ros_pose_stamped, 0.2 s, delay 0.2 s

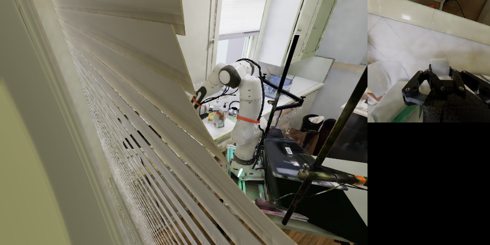R 400 -301 75, 9 -5 -99, 48 88 0, 49. Camera 178 866 938, 20 -81 -56, -97 -24 0
pose: {position: {x: 0.3997, y: -0.3007, z: 0.0745}, orientation: {x: 0.248, y: 0.967, z: -0.011, w: 0.051}}
gripper: {position: 0.0493}

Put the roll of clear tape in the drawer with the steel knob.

pose: {position: {x: 0.2991, y: -0.2205, z: 0.0766}, orientation: {x: 0.369, y: 0.929, z: 0.000, w: -0.009}}
gripper: {position: 0.0101}
